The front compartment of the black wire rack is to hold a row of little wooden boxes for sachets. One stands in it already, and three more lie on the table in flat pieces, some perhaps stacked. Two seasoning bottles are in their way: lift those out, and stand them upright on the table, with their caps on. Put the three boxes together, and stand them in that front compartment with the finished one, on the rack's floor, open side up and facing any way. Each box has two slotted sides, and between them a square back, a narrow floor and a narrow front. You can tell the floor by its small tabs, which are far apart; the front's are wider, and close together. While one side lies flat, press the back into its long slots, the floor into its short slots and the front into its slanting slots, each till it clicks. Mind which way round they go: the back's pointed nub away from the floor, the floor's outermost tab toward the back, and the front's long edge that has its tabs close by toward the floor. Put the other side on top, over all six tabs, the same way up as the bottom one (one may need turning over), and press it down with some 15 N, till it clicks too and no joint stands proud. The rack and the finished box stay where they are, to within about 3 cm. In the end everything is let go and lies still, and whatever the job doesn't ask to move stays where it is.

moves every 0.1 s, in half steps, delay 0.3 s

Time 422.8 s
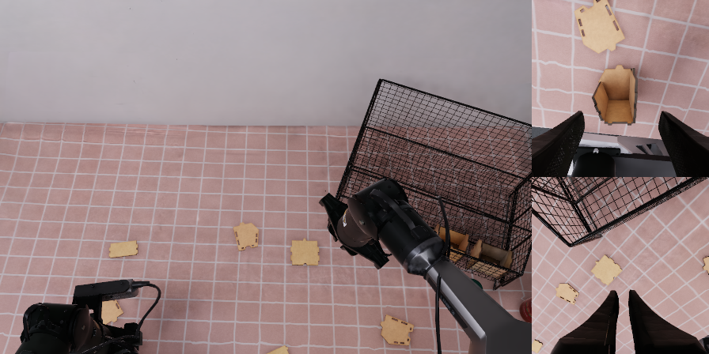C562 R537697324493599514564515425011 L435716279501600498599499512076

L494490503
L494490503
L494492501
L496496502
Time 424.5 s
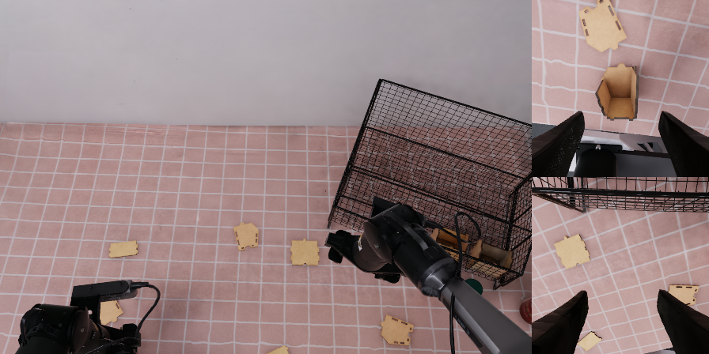C562 R546707313497600507598504481069 L435714279499600499599501512076

R547558443499382490500
R549562442497380492500
R554564438497376492500
R545554447497396496500
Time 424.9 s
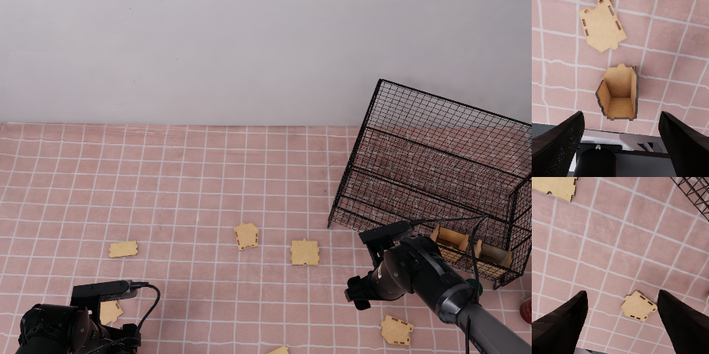C562 R555716302500600503589498545069 L435714279499600499599501512076

R533542460496416498500
R517524480500452500500
R507512493502478500500
R500504498502494502500
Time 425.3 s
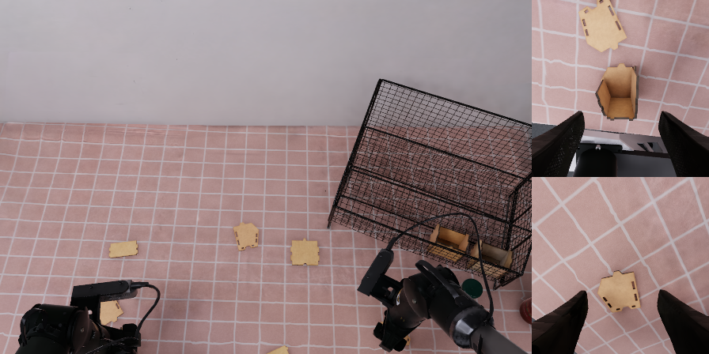C562 R563724293502600499552499586069 L435714279499600499599501512076

hold
hold
hold
hold
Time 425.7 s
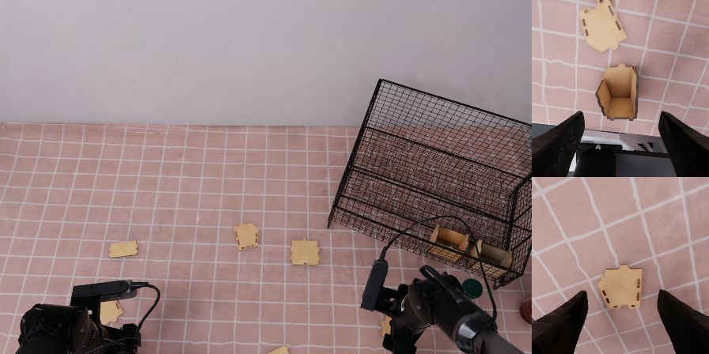C562 R564726292502600499538500592069 L435714279499600499599501512076

hold
hold
hold
R498504500
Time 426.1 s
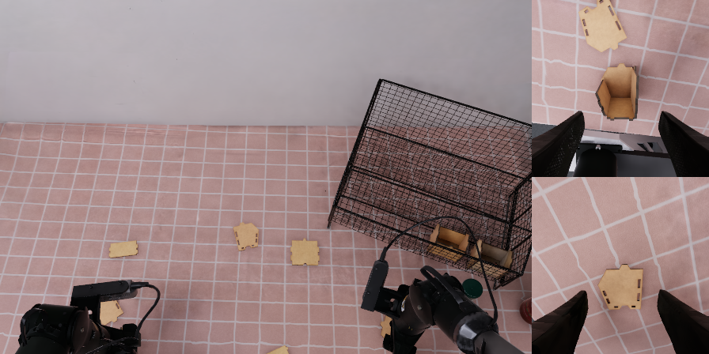C562 R564726292502600500538500592069 L435714279499600499599501512076

R496506500502498502500
R494514499
R492522499502498504500
R494528499502498502495
R496534498500498502495
R500528498
